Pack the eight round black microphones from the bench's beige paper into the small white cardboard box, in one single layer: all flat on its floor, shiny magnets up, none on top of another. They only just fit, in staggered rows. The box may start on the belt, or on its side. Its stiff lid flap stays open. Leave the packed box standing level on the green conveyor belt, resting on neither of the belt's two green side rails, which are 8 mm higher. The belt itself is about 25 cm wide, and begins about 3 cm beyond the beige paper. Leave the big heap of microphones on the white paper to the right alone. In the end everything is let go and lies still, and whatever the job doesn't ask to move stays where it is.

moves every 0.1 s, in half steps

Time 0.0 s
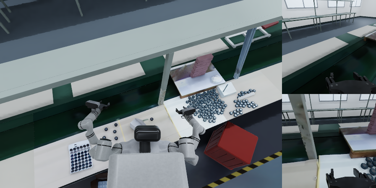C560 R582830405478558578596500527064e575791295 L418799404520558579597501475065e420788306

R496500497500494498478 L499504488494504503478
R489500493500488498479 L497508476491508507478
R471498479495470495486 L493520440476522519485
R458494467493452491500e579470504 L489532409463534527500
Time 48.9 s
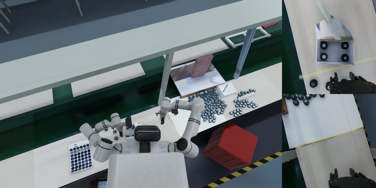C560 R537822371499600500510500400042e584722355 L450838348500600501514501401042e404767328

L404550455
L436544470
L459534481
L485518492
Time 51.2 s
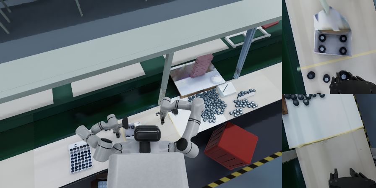C560 R537822371499600500510500400042e584722355 L449835348499600500516500401030e402766327

L608476543502508498500
L597490536500508498500
L563498522
L540498515
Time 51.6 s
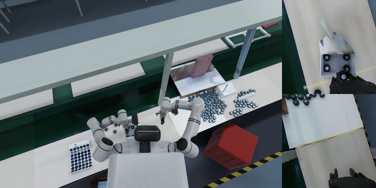C560 R537822371499600500510500400042e584722355 L465833354501600500512500401030e416767340

L515500506
L506500501
hold
Le499492506
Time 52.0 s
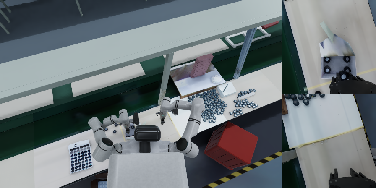C560 R537822371499600500510500400042e584722355 L466833354500600500512500401030e418767341

Le499492506
hold
hold
hold
L508520497
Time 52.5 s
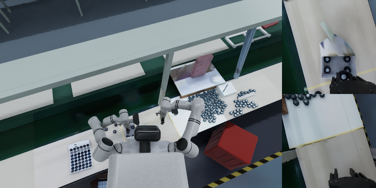C560 R537822371499600500510500400042e584722355 L466834354500600500512500401030e418766341

L516540496
L517552492
L515556492
L509552491
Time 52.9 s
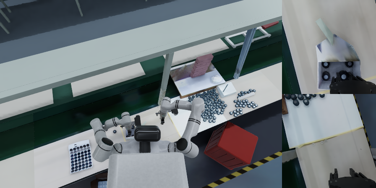C560 R537822371499600500510500400042e584722355 L469844353500600500512500401030e420770338

L503544494
L501532496
L502522498
L502512498500500500514
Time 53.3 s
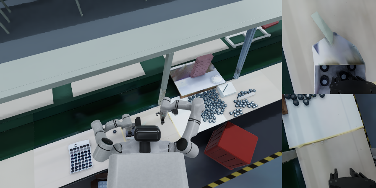C560 R537822371499600500510500400042e584722355 L469849352500600500512500401031e420772336

L500506500500500500505
L500498500
L500490500
L499490510500500500473
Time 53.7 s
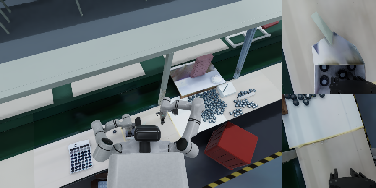C560 R537822371499600500510500400042e584722355 L469849353500600500512500401031e420772336

L498494520500500500474
L495502529500500500480
L498506532500500500494
L497512527
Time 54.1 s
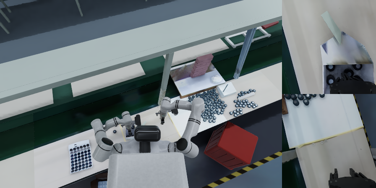C560 R537822371499600500510500400042e584722355 L469850358500600500512500401004e421771338

L500514516
L501520506
L502524502
L501516492
